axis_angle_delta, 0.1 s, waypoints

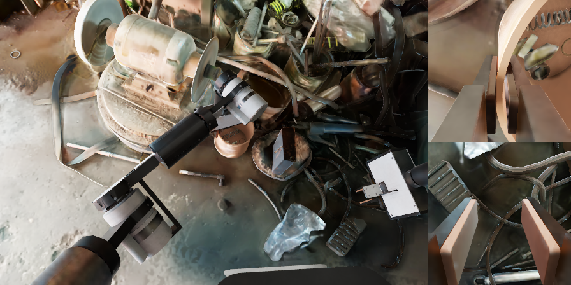R 354 -233 222, -1 12 -99, 99 17 1, 27. L 588 130 116, 0 0 -100, 27 -96 0, 4. Camera 222 201 950, 37 -6 -93, -5 -100 5

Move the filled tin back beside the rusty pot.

right position: 0.1 0.1 0.0; gripper: 2.6
left position: 0.1 0.1 -0.1; rotation: 0.54 -0.11 -0.83 0.2; gripper: 2.0
